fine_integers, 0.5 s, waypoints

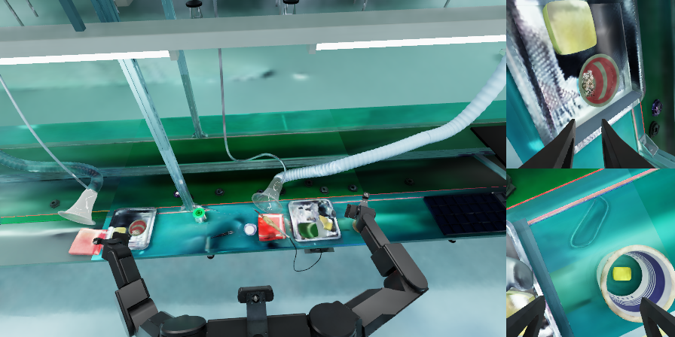R 513 -537 118, 42 -20 -88, -43 -90 0, 83. L 475 615 98, 64 11 -76, 76 -25 60, 23. Camera -55 2 1228, 63 -2 -77, -6 -100 -2
51308,-53705,11762,28787,-6453,7155,8312,47473,61534,9848,20764,16717,8622,2328

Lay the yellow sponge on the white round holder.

49553,-45460,10496,29890,-5142,5387,6297,47480,61518,9836,20762,16712,8611,2386
